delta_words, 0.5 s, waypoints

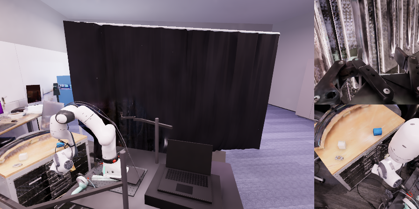R -924 944 1189, -67 59 45, 48 81 -34, 56. Camera 755, 0 24 97, 100 0 0

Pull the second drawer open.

R left 15 down 22 away 7 tipright 1 close 1
